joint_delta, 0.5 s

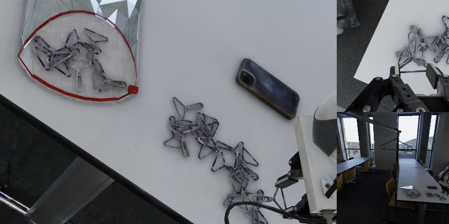R joints -22 27 -20 -118 17 143 48, 443 -389 90, 1 1 -100, 98 -19 1, 46. Camera 302 210 696, 38 -52 -76, -22 -85 47

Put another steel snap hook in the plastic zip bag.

R506490495491477500529460
